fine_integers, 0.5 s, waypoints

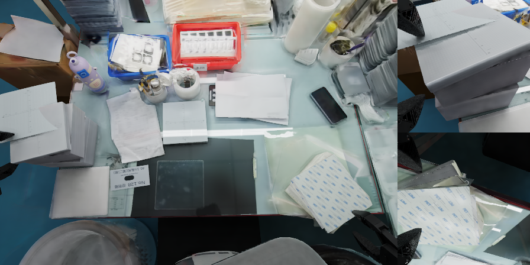R 125 -451 93, 60 23 -77, 71 28 64, 92. L 398 624 171, 63 -18 -76, -73 21 -65, 92. Camera 211 26 849, 29 1 -96, -4 -100 -2
12524,-45119,9268,14894,21768,7933,9240,39820,62380,17100,-15662,20853,-7690,9240

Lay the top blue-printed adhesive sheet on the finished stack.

12680,-45090,8377,14908,21731,7962,9240,39820,62371,17103,-15656,20852,-7698,9240
